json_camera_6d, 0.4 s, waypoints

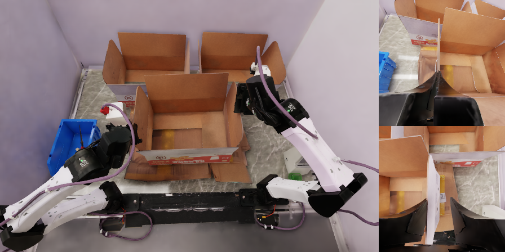R 197 -85 801, -8 -40 91, 100 2 10, 51. L -193 -3 764, 5 -67 74, 98 -11 -16, 2. Camera 943, 4 -50 -86
{"right": {"position": [0.197, -0.085, 0.801], "rotation": [0.054, -0.917, -0.394, 0.995, 0.018, 0.095], "gripper": 0.051}, "left": {"position": [-0.193, -0.003, 0.764], "rotation": [-0.184, -0.734, -0.653, 0.982, -0.107, -0.157], "gripper": 0.002}}

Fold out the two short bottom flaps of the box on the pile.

{"right": {"position": [0.196, -0.095, 0.777], "rotation": [0.052, -0.918, -0.394, 0.996, 0.018, 0.089], "gripper": 0.050}, "left": {"position": [-0.195, -0.001, 0.765], "rotation": [-0.175, -0.740, -0.650, 0.984, -0.102, -0.148], "gripper": 0.018}}
